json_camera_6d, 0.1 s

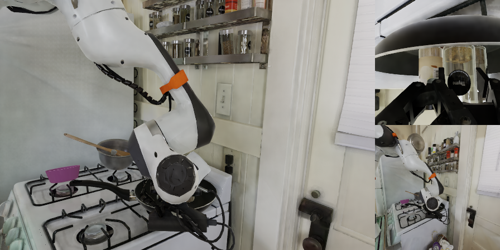R -35 201 760, -5 34 94, -100 -5 -3, 42. Camera 456, 4 -98 -19
{"arm": {"position": [-0.035, 0.201, 0.760], "rotation": [-0.040, 0.940, -0.338, -0.998, -0.054, -0.031], "gripper": 0.042}}

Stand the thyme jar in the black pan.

{"arm": {"position": [-0.035, 0.204, 0.764], "rotation": [-0.025, 0.953, -0.303, -0.999, -0.036, -0.028], "gripper": 0.002}}
